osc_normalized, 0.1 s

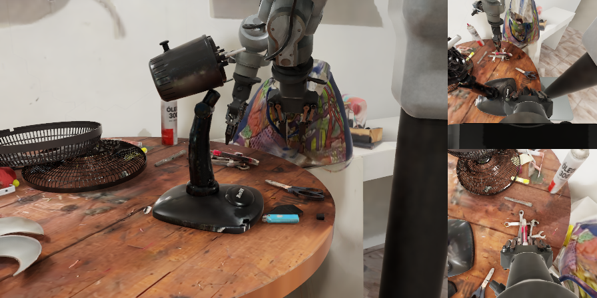R 470 -249 75, 23 -1 -97, -3 -100 0, 43. L 267 91 179, 0 -53 -85, -100 0 0, 26. Camera 205 997 411, 21 -94 -28, -97 -22 1

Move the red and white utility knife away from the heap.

[0.013, -0.008, -0.067, 0.003, -0.004, -0.025, 0.02, 0.000, 0.000, 0.000, 0.000, 0.000, 0.000, 0.41]
